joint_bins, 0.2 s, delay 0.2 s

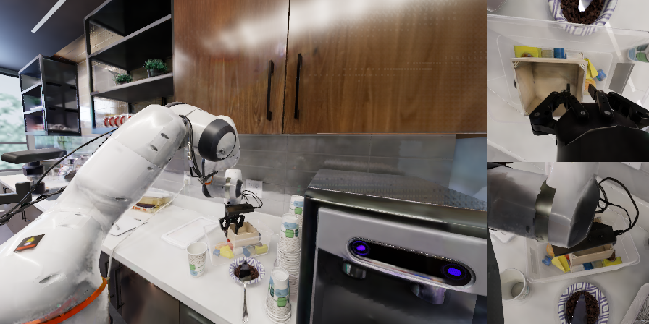R joints -28 37 37 -110 -31 136 -30, 612 83 90, -1 0 -100, -84 54 0, 46. Camera -71 -410 558, 84 53 -10, 53 -85 2

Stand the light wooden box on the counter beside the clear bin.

128 128 128 128 128 128 128 139
